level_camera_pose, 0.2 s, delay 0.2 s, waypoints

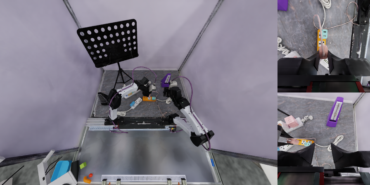R 280 717 407, -5 51 86, 100 -3 8, 63. L 100 810 415, 66 75 -8, 0 -10 -100, 27. Camera 941, -1 88 48, 100 1 0
R570679352495551586600497508063 L525703354566575492500490400027

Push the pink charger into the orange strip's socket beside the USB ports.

R579673348495551586600499507063 L528708354567574498498499400014
